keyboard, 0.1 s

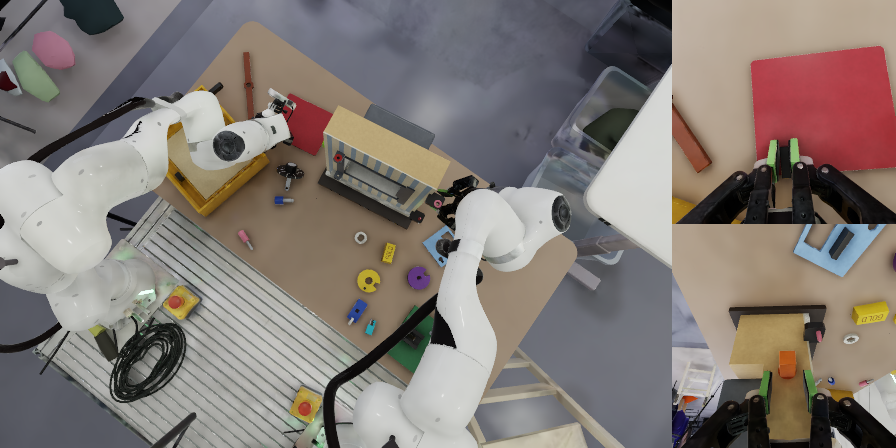R 257 1107 212, -46 85 24, -46 0 -89, 32. L -166 1247 455, 22 87 44, 89 0 -46, 10. Camera 1267, 0 99 14, 100 0 0

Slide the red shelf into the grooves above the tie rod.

L> r13 x10
